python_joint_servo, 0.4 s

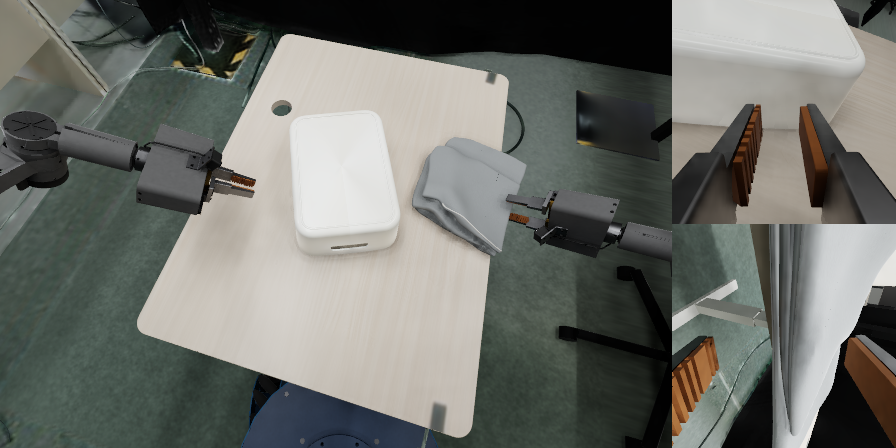R joints -5 31 -65 -2 -43 -34, 584 -352 9, 50 74 -44, 19 40 89, 58. L joints -11 59 -46 29 -68 -89, 575 160 114, -4 -88 -47, -98 -7 20, 17. Base. Head 0 67. Camera 301 0 595, 39 1 -92, 0 -100 -1
right.servo_j([-0.086, 0.539, -1.127, -0.037, -0.742, -0.589])
right.gripper.move(0.058)
left.servo_j([-0.197, 1.027, -0.810, 0.504, -1.184, -1.551])
left.gripper.move(0.017)
base.move(0.000, 0.000, 0.000)
head.move(0.000, 1.169)

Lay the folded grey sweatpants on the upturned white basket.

right.servo_j([-0.079, 0.574, -1.102, -0.051, -0.737, -0.570])
right.gripper.move(0.000)
head.move(0.000, 1.167)
